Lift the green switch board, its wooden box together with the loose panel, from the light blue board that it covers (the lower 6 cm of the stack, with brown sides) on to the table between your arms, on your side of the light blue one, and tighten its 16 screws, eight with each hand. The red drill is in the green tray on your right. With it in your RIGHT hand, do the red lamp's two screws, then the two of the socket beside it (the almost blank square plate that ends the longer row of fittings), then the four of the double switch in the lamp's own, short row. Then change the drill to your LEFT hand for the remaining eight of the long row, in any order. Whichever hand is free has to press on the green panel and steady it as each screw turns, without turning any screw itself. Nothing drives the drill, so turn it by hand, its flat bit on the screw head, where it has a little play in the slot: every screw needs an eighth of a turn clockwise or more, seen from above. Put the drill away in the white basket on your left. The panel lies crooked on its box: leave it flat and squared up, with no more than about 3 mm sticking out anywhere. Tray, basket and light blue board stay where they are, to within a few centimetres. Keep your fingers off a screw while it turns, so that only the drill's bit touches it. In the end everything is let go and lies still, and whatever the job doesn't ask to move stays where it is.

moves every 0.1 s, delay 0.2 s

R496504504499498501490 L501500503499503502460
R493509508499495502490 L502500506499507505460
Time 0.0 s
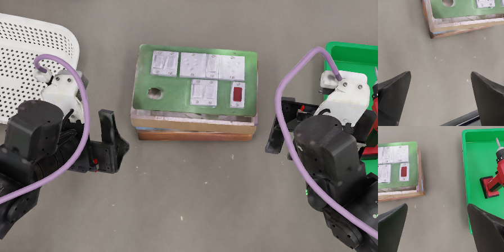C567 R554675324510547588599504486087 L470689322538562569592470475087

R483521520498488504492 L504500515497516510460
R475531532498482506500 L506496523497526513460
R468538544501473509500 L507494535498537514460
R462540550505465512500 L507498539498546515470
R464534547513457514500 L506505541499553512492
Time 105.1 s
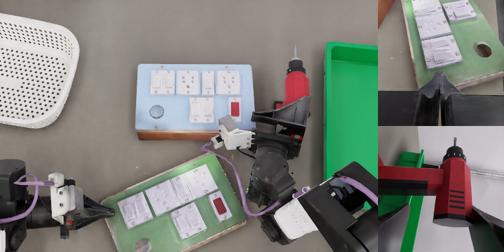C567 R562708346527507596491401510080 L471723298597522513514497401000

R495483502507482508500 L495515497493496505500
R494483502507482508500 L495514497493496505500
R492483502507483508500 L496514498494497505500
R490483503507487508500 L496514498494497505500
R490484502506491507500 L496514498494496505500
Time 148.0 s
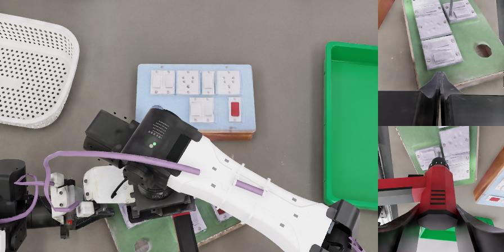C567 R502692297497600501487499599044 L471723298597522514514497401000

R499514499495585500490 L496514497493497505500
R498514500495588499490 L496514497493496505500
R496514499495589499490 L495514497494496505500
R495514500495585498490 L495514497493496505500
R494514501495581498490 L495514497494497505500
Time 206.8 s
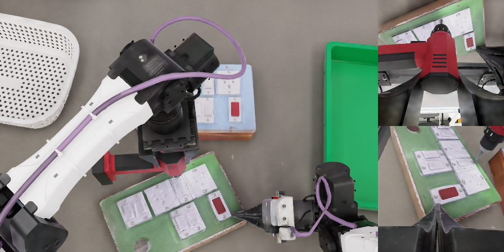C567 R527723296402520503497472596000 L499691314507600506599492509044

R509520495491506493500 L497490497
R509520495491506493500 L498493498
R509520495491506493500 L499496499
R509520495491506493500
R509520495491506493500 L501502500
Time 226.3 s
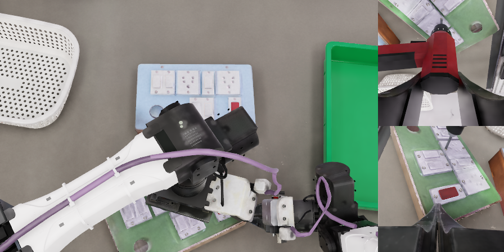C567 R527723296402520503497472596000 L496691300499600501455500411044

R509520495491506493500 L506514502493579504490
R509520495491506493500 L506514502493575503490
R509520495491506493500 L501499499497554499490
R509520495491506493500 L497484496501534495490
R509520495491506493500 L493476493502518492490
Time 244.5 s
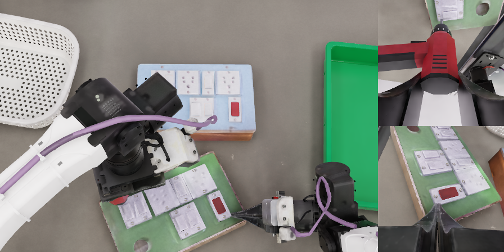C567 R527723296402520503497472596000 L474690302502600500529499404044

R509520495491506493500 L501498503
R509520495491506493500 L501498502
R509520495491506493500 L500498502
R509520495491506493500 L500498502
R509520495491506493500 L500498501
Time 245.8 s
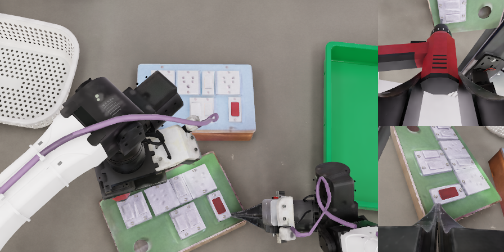C567 R527723296402520503497472596000 L474690303502600501529501404044

R509520495491506493500 L501508501497500502490
R509520495491506493500 L501509501497500503490
R509520495491506493500 L502512501496500503490
R509520495491506493500 L502513501496500503490
R509520495491506493500 L501513500497500503490
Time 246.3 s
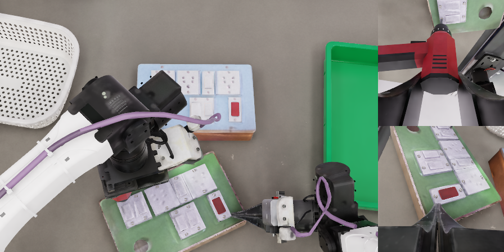C567 R527723296402520503497472596000 L475691304501600500529500404044

R509520495491506493500 L501513500497500503490
R509520495491506493500 L501513500497500503490
R509520495491506493500 L501512500497500503490
R509520495491506493500 L501512500497500503490
R509520495491506493500 L501512500497500503490
R509520495491506493500 L501512500497501502490
R509520495491506493500 L501512500497501502490
R509520495491506493500 L501512500497511502490
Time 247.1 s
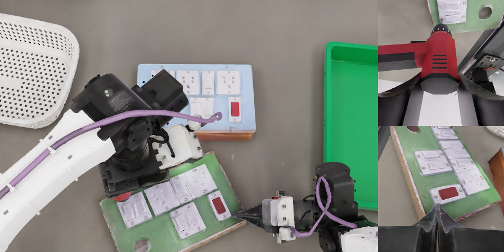C567 R527723296402520503497472596000 L475691304500600499530499405044

R509520495491506493500 L501513501496521503490
R509520495491506493500 L502513501496542503490
R509520495491506493500 L502513502496559503490
R509520495491506493500 L503513502496572502490
R509520495491506493500 L502513501495578502490
R509520495491506493500 L502513501495581501490
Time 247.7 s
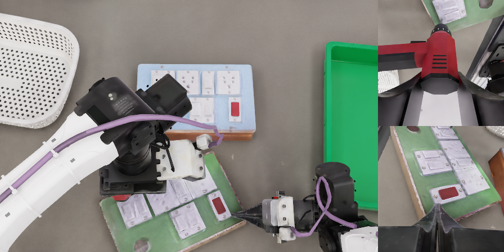C567 R527723296402520503497472596000 L475691304499600498489498401044

R509520495491506493500 L503513501495582501490
R509520495491506493500 L503513501495579501490
R509520495491506493500 L503513500495575501490
R509520495491506493500 L499498496500554498490
R509520495491506493500 L495484492505535494490
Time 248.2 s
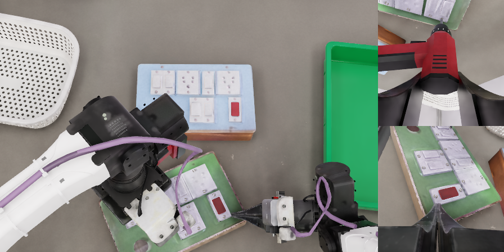C567 R527723296402520503497472596000 L475691305498600497421496439044

R509520495491506493500 L491476490508519491490
R509520495491506493500 L488468487510511488490
R509520495491506493500 L489474489507499490490
R509520495491506493500 L490485491503489493490
R509520495491506493500 L489498492498468495490
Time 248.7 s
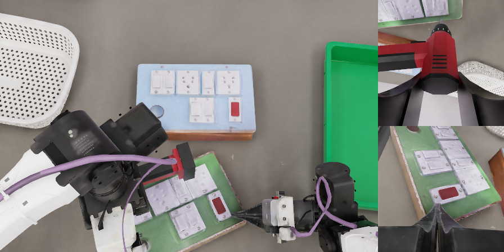C567 R527723296402520503497472596000 L473683303505600507405507471044

R509520495491506493500 L486504491495451494490
R509520495491506493500 L484505488493435493490
R509520495491506493500 L483505485493426492490
R509520495491506493500 L486505482492420492490
R509520495491506493500 L490505479492418492490
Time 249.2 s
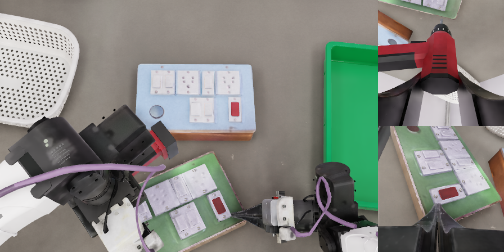C567 R527723296402520503497472596000 L469683301506599508426510434044

R509520495491506493500 L496505477492416492490
R509520495491506493500 L501504476493416491490
R509520495491506493500 L507502477493415491490
R509520495491505493500 L510501479494415491490
R509520495491506493500 L515500483494415491490
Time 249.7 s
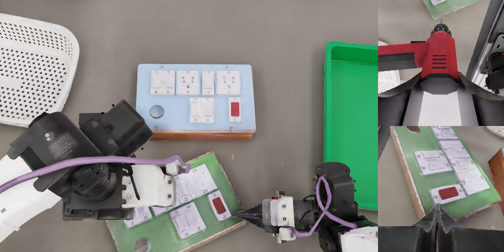C567 R527723296402520503497472596000 L465684294506600507520506402044

R509520495491506493500 L519500485494415491490
R509520495490506493500 L523499490494415491490
R509520495491506493500 L525498493494415491490
R509520495491506493500 L526499498493419492490
R509520495491506493500 L526499503493423492490
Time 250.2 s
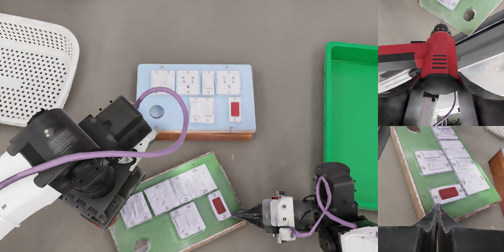C567 R527723296402520503497472596000 L470685289506600508589499454044

R509520495491506493500 L523504506493439496490
R509520495491506493500 L520509508492454499490
R509520495491506493500 L515511506493472501490
R509520495491506493500 L510510504493484502490
R509520495491506493500 L505504500495492500490
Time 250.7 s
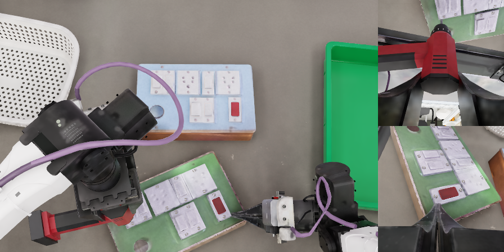C567 R527723296402520503497472596000 L478687292503600506596496527044

R509520495491506493500 L501498497497496499490
R509520495491506493500 L499496495497497499490
R509520495491506493500 L499495494497498499490
R509520495491506493500 L498495493497499499490
R509520495491506493500 L498495493497499499490
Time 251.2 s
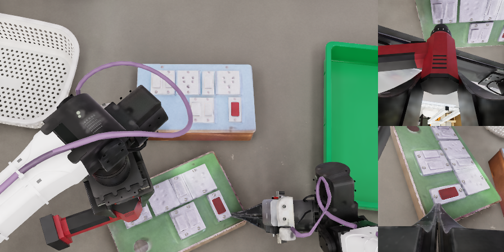C567 R527723296402520503497472596000 L481690294501600504593498537044

R509520495491506493500 L497496493497499499490
R509520495491506493500 L497496494
R509520495491506493500 L498497494
R509520495491506493500 L499497495
R509520495491506493500 L500497497
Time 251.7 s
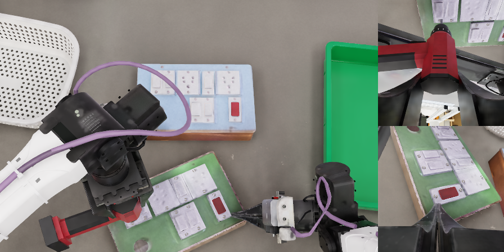C567 R527723296402520503497472596000 L480690293501600502593498538044

R509520495491506493500 L500498498
R509520495491506493500 L500498499
R509520495491506493500
R509520495491506493500
R509520495491506493500
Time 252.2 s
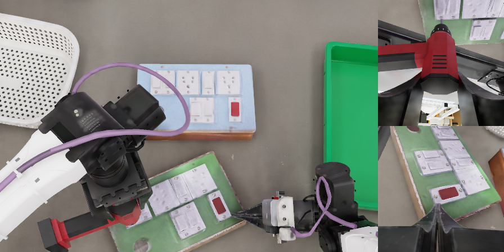C567 R527723296402520503497472596000 L480690293501600501593499538044

R509520495491506493500
R509520495491506493500
R509520495491506493500
R509520495491506493500
R509520495491506493500 L499501501
R509520495491506493500
R509520495491506493500 L499501502500499500490
R509520495491506493500 L499501502
R509520495491506493500 L499501502
R509520495491506493500
R509520495491506493500
R509520495491506493500
R509520495491506493500
R509520495491506493500
R509520495491506493500
